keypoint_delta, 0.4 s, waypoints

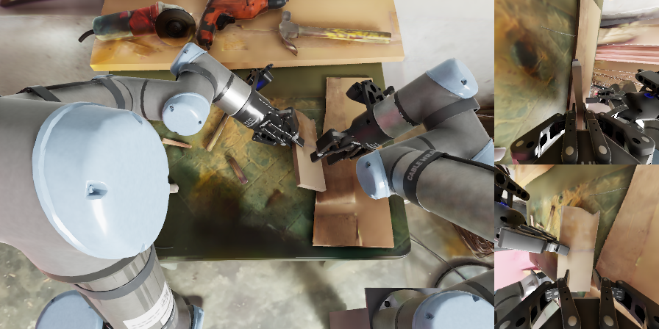R 139 748 339, -61 79 -10, 78 61 11, 53. L 82 748 380, 74 60 -31, 63 -77 2, 17. Camera 839, -4 92 40, 100 4 0

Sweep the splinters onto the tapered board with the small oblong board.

R469491542561538440541510500 L459491484483526508502498506
